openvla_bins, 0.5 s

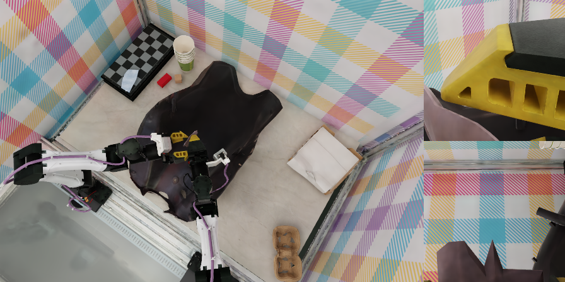R -59 -2 1049, -18 -94 28, 0 29 96, 49. L -83 14 1043, 98 -19 8, 21 94 -29, 44. Camera 1293, 0 -29 -96

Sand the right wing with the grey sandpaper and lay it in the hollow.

129 128 127 129 129 130 19 128 127 129 129 128 127 119
